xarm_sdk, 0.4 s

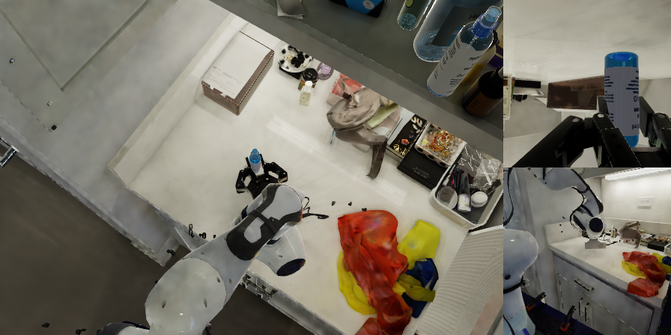R 677 31 61, 78 45 -43, -50 87 0, 31. Camera 243 -80 1290, 32 9 -94, 26 -96 0
arm.set_servo_cartesian([676.9, 31.0, 60.6, 180.0, 64.8, -150.1])
arm.set_gripper_position(304)

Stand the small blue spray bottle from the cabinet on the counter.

arm.set_servo_cartesian([678.2, 30.8, 46.7, 180.2, 64.9, -149.8])
arm.set_gripper_position(0)
